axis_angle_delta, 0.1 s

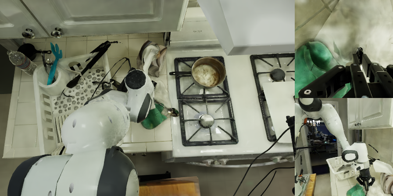R 534 -129 25, 11 -14 -98, 79 -59 17, 13. Camera 254 -98 975, 28 -2 -96, -8 -100 0

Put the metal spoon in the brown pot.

position: -0.7 -2.2 6.3; rotation: -0.72 -0.69 -0.02 8.8; gripper: 0.0
